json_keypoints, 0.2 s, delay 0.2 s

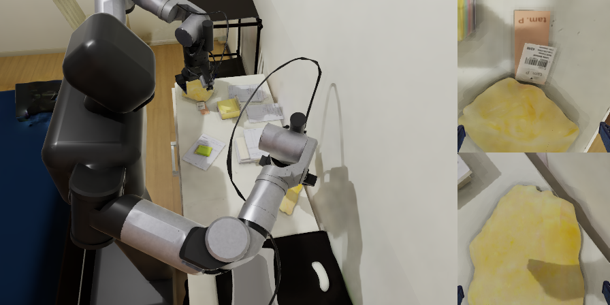R 478 -71 89, 24 34 -91, 81 -58 0, 103. L 243 391 83, -1 6 -100, -96 -29 -1, 103. Camera 222 -541 879, 9 60 -80, 99 -15 0
{"right": {"points": [449.8, -111.2, 198.8, 428.1, -35.1, 89.8, 528.0, -106.1, 89.2]}, "left": {"points": [243.8, 383.9, 202.6, 183.8, 373.1, 82.4, 301.5, 408.2, 83.3]}}

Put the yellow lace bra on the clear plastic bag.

{"right": {"points": [457.4, -99.4, 172.6, 441.9, -13.4, 69.8, 542.7, -84.6, 69.1]}, "left": {"points": [243.4, 414.9, 200.8, 181.8, 410.9, 80.8, 302.6, 435.9, 81.4]}}
